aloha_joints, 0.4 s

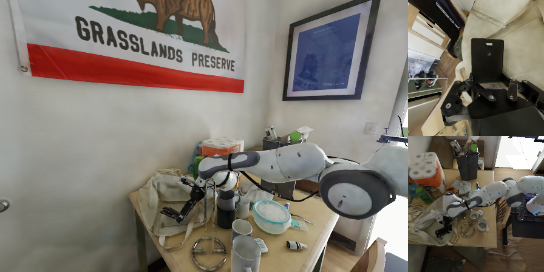R joints 10 77 4 -42 41 127 132, 805 287 41, 12 62 -78, 60 -67 -44, 80. Camera 262 582 563, 77 -60 -20, -61 -79 2
[0.173, 1.346, 0.070, -0.729, 0.714, 2.212, 2.295, 0.91]

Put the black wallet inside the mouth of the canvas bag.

[0.173, 1.356, 0.076, -0.716, 0.714, 2.209, 2.300, 0.45]
